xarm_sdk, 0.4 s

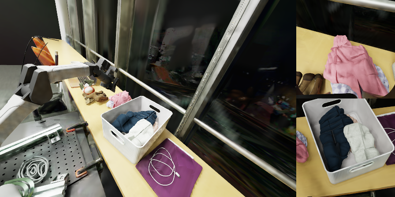R 546 310 171, 68 36 -64, 47 -88 0, 61. Camera 300 -398 566, 59 65 -49, 80 -56 21
arm.set_servo_cartesian([545.9, 310.1, 170.9, 180.0, -50.5, 27.9])
arm.set_gripper_position(696)

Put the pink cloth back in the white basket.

arm.set_servo_cartesian([560.0, 317.3, 152.1, 179.7, -53.4, 28.8])
arm.set_gripper_position(707)
